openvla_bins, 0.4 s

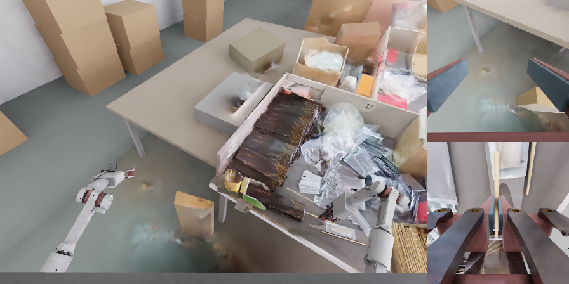R 497 342 922, -15 60 78, -40 69 -61, 4. L -415 126 948, -3 -13 99, 100 -2 3, 78. Base. Camera 955, 0 -66 -75

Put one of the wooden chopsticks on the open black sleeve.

112 121 133 128 128 128 0 128 128 128 128 128 128 255 128 128 128
